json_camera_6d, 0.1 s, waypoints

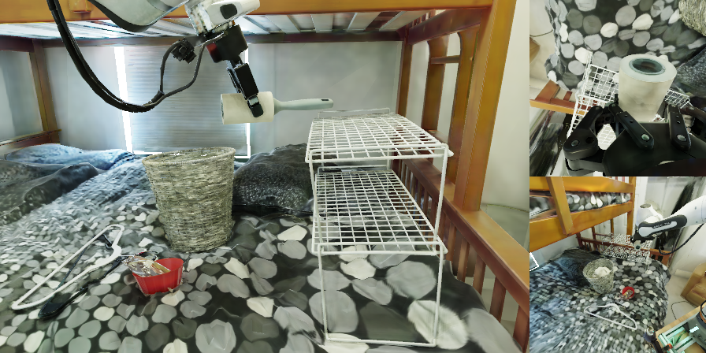R -21 -136 736, 38 85 35, -20 -29 94, 60. Camera 507, -1 -96 -30
{"arm": {"position": [-0.021, -0.136, 0.736], "rotation": [-0.900, 0.431, -0.062, -0.203, -0.289, 0.936], "gripper": 0.060}}

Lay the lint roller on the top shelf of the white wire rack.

{"arm": {"position": [0.034, -0.147, 0.729], "rotation": [-0.907, 0.418, 0.045, -0.102, -0.324, 0.940], "gripper": 0.020}}
